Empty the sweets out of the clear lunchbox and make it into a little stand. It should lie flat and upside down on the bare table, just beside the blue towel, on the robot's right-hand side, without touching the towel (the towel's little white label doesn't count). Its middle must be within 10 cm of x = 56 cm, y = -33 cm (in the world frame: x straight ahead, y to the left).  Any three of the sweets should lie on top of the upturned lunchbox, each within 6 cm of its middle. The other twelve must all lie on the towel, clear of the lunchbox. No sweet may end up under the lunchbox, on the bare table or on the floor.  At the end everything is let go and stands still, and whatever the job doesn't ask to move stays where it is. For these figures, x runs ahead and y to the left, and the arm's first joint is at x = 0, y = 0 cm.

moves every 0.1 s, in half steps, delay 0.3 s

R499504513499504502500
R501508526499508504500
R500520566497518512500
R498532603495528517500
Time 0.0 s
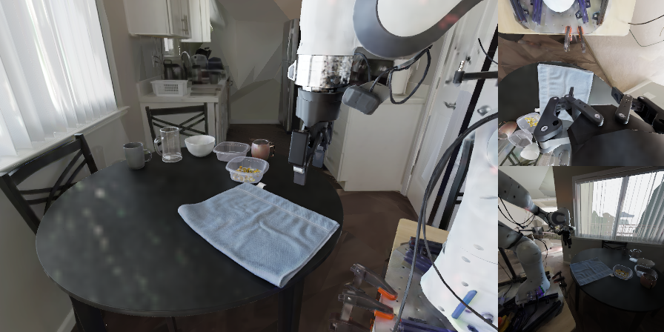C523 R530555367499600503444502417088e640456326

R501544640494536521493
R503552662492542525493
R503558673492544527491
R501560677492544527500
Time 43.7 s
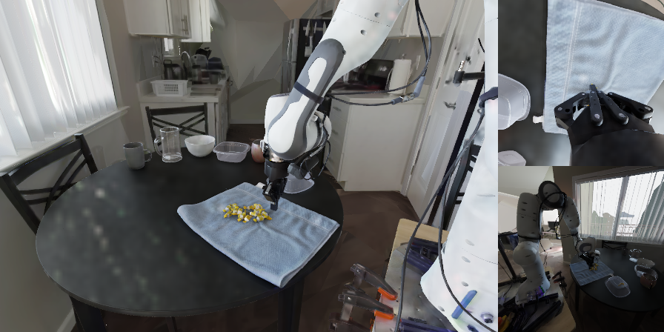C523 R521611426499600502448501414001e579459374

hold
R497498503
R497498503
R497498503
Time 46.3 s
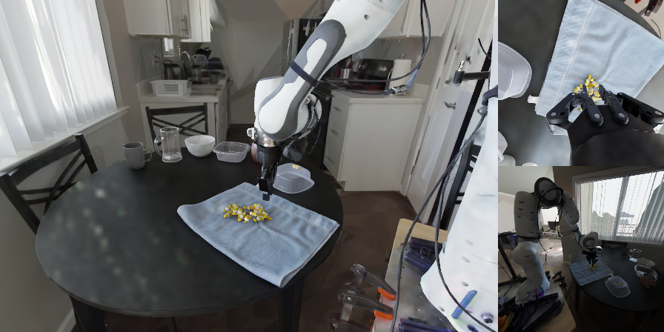C523 R515601428501600501467501405035e582457371

R498504499
R497504501
R499504502
R497504501
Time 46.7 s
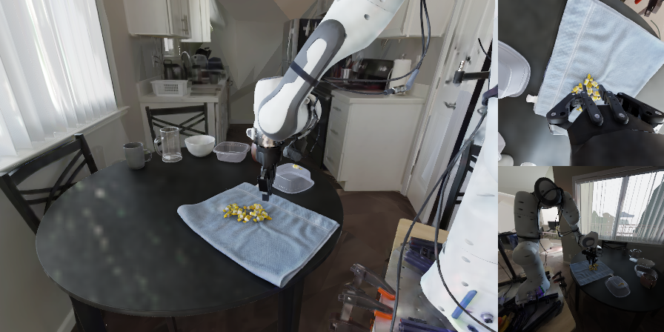C523 R515601428501600501468501405035e582457371

hold
hold
hold
hold
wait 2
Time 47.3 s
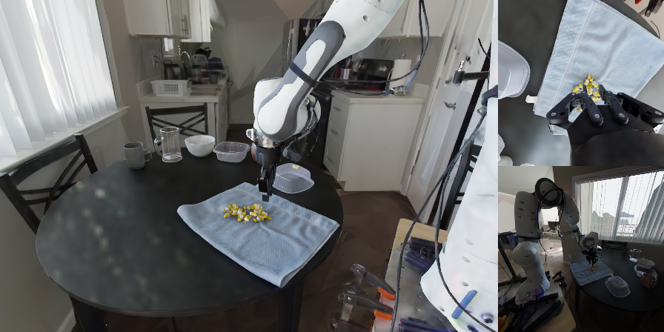C523 R515601428501600500468501405035e581457372

R494500504499508502500
R487500510499516502500
R473500524502538501500
R460500536500556500500
R450502545501572498500
R444504549499580497500
R439506551499584497500
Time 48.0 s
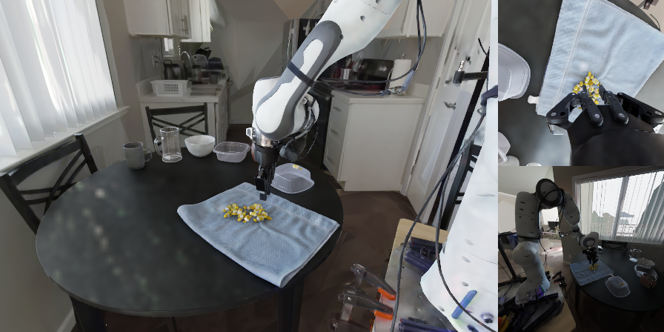C523 R513601429500600500460500408035e580458373

R436508552499588497500
R436508554499590497500
R435508556500592496500
R436508554500588496500
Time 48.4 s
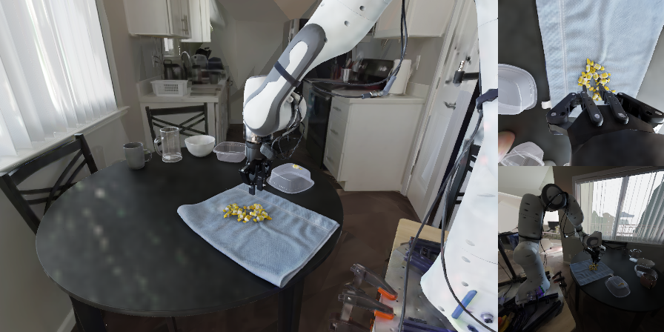C523 R504600438499600500426499433035e575462376

R438506553500586496500
R449506542500570496500
R461506534500554496500
R477506521500534496500
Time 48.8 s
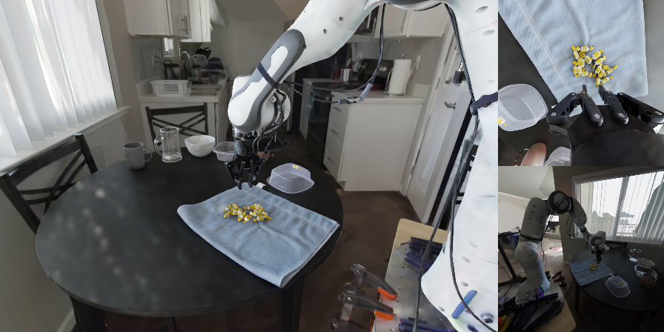C523 R495600445499600500404499470035e568467379

R489504511500522496500
R498504506500514496500
R502502501501510496500
R503500499501508496500
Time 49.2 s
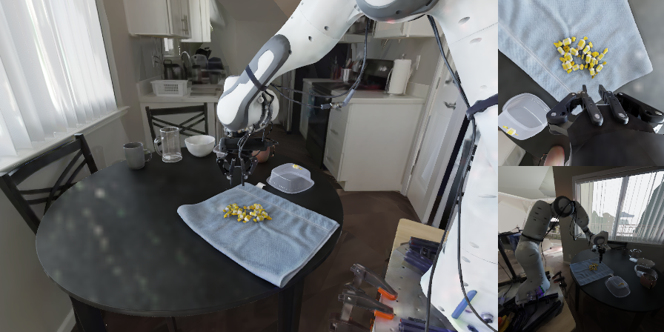C523 R490601449499600500401499490035e564471380

R501500496501506498500
hold
hold
hold
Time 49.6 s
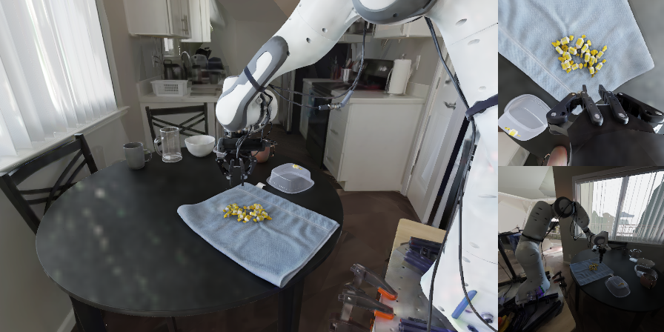C523 R490601450500600500400500492035e563472380

hold
hold
hold
hold
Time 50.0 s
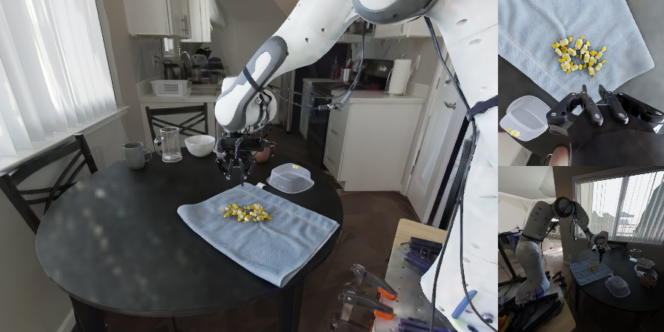C523 R490601449500600500400500494035e563472379

hold
R498502493500506500506
R496504488500512500506
R489510468500526500500
R483518450500540500500
R477528428500556500500
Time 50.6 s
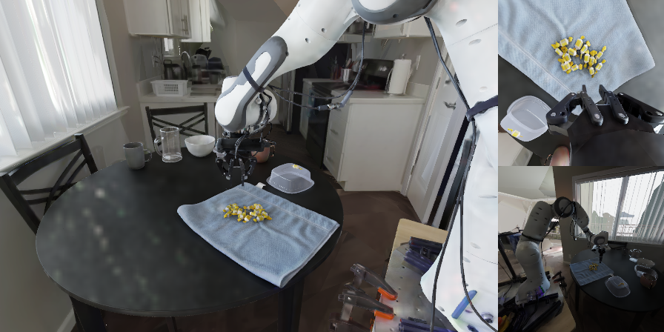C523 R490601449500600500400500496041e562472379

R474534414502570501500
R472540414504572501500
R474544419504572501500
R481544439506560502500
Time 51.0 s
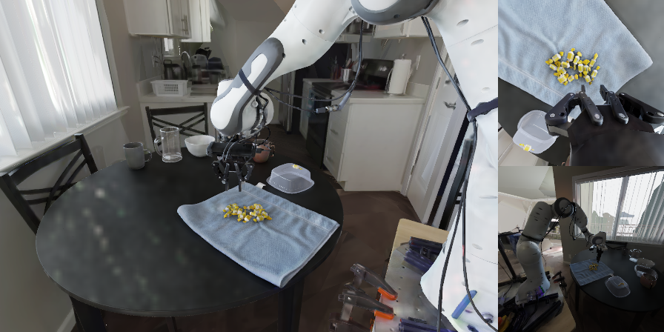C523 R487604440502600498402502521041e560472376

R488542459506548502500
R496546483506530502500
R500548500506516502500
R503546508505508504500
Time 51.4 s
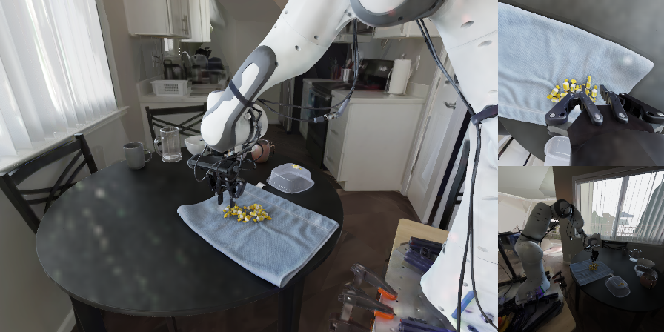C523 R483611428502600498414503550041e556474371

R502542512505504504500
R499528508503502503500
R497514507
R493504508
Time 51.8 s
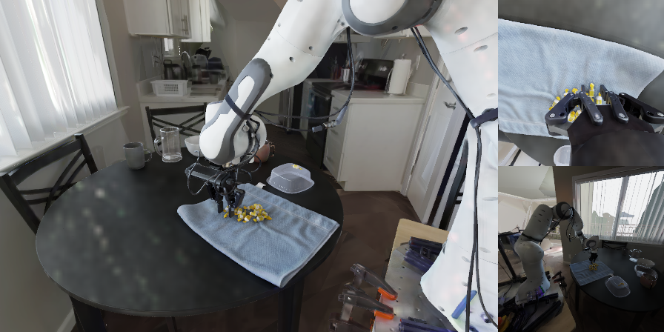C523 R483616427503600498417503556041e553476370

R491498507504500506500
R491498507504500506460
R494500504502500505460
R497502501501500503463
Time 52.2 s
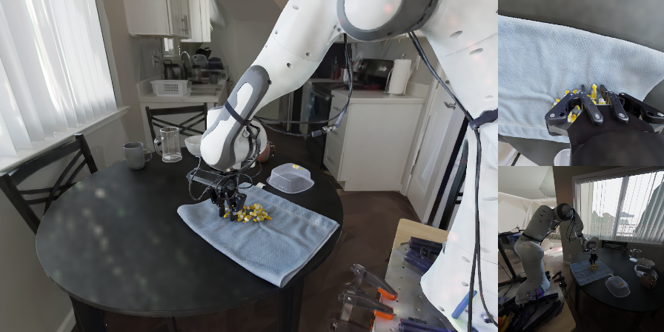C523 R484619427503600499417503556041e552478370

R501502498499500502473
R503502497499500502484
R503502497500500500490
R503502497500500500490
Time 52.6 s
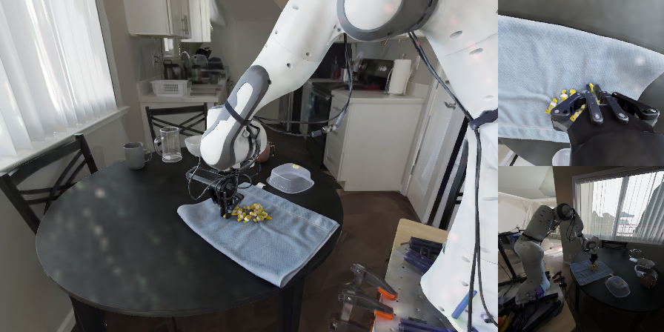C523 R482619428501600500417501556014e552478370

R503500497500500500490
hold
hold
hold
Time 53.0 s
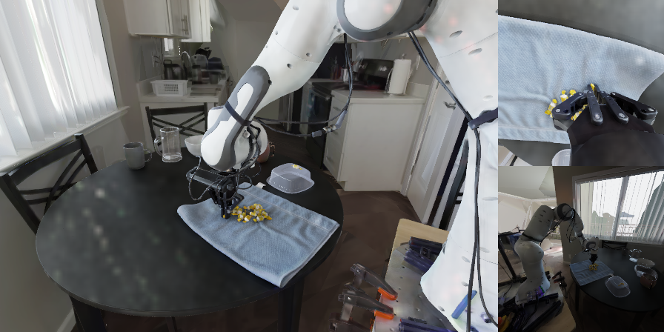C523 R482619428500600500418500557011e552478371

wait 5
R503482499
R502466501
R516436515
R529408531
R560396565
R591394592
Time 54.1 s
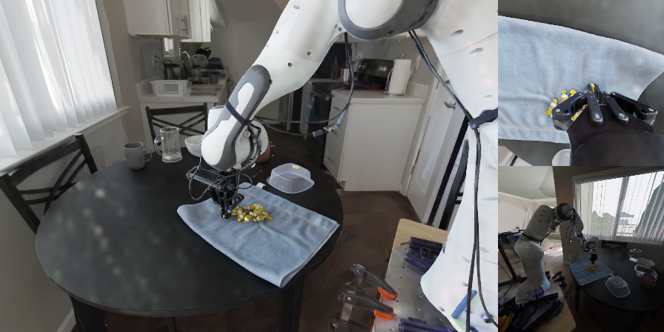C523 R482617428499600500418499557011e554476371

R615410618498496495490
R630430633496494494490
R633452636496494494490
R631466636498494495490
